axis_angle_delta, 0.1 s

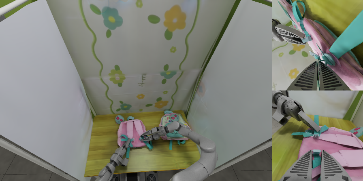R 452 -96 79, -4 82 -57, 98 13 12, 27. L 435 25 86, 85 -46 -24, 8 57 -82, 3. Camera -46 -18 1259, 68 -2 -73, -2 -100 1

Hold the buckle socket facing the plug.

right position: -0.1 0.2 0.0; rotation: -0.99 -0.11 -0.12 3.7; gripper: 0.0
left rotation: 0.24 -0.28 0.93 0.1; gripper: 0.0
